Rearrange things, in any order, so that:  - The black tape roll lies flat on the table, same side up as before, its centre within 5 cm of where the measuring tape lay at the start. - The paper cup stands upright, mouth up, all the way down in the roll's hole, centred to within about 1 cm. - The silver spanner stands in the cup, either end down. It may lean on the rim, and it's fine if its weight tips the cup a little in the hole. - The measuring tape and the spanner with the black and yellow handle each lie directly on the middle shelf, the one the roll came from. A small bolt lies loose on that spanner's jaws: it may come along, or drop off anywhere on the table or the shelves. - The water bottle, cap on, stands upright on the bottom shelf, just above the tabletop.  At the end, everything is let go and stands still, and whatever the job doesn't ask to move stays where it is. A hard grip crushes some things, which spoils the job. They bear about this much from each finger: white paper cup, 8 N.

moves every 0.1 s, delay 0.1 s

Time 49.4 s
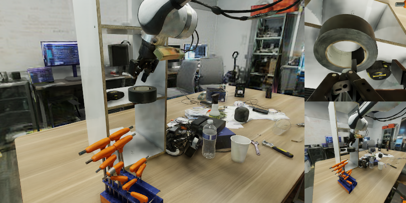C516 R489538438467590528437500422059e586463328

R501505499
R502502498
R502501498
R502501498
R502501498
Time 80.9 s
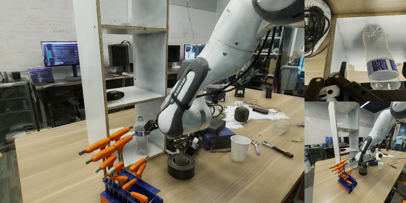C516 R508597447467578554415499448088e573479346

R557498476495515498500
R556498478496515499500
R555499480496515500500
R556500481497515500500
R556500483497515500500
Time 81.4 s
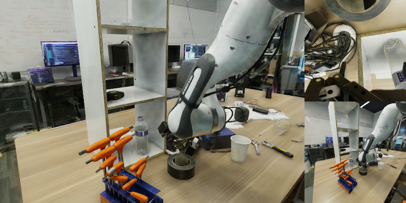C516 R528599443479581554406499465088e574474339

R555500483498515500500
R553499484499515500500
R553499484499516501500
R552498484501516501500
R552498484502516501500
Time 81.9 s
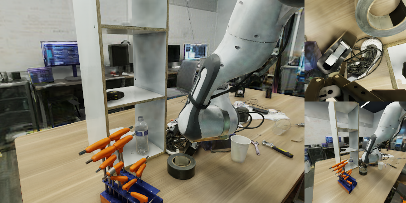C516 R545602441489584554402499481088e575472337

R553497485503515500500
R553497485503515500500
R553497485504515500500
R553497485504516500500
R553497485504516500500
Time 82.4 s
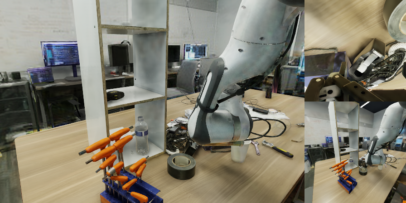C516 R563605438499583555400499500088e575471336

R553498486504516499500
R553498488504515499500
R553499489505515498500
R554501491505515498500
R554503492505515498500
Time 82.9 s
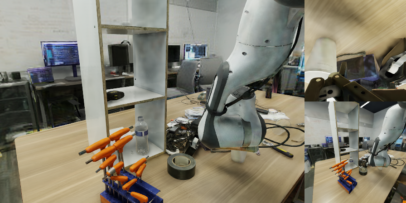C516 R580607434510583556402499518088e575472337

R543501495504512498500
R540501498504510498500
R536500500504509498500
R535500500504509498500e496506507
R530499500504507498500e495506505
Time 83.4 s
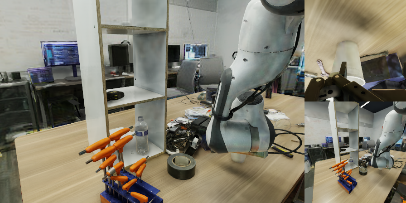C516 R592609433517582555405499531088e575474340

R526499502504505498500
R521499503503504498500
R518499504503503498500
R516499505503502498500
R515499507503502498500
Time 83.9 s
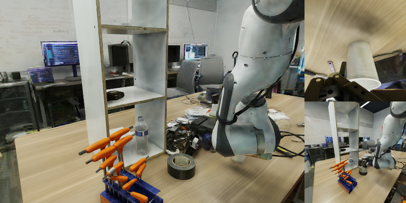C516 R599612434521582554407500537088e574476342

R516498509504502498500
R516498510504502498500
R514497509504501498500
R511496507503501498500
R508495506503500499500
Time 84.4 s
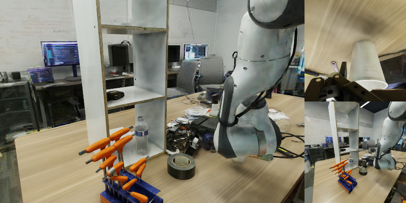C516 R602613435523581553408500539088e573477344

R506494505503500499500
R506494504503500499500
R506494504503500499500
R506495503
R505497502
